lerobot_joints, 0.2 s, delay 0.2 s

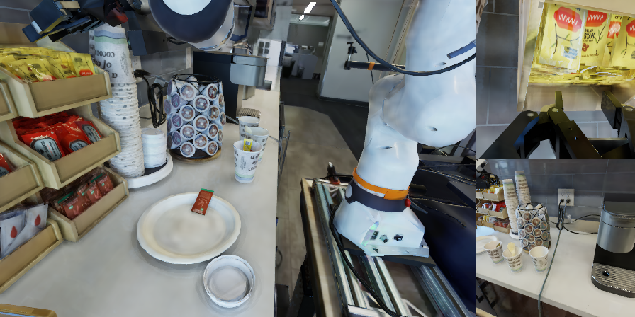R joints 1 -1 12 -134 13 196 -11, 682 125 372, 87 15 -46, -17 99 0, 45. Camera 282 516 393, 10 -88 -46, -98 -16 9
{"j1.pos": 1.3, "j2.pos": -1.0, "j3.pos": 12.0, "j4.pos": -133.5, "j5.pos": 12.7, "j6.pos": 195.8, "j7.pos": -11.5, "grip.pos": 52}

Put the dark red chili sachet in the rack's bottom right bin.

{"j1.pos": 7.3, "j2.pos": -13.8, "j3.pos": 4.6, "j4.pos": -144.8, "j5.pos": 7.6, "j6.pos": 189.9, "j7.pos": -6.9, "grip.pos": 60}
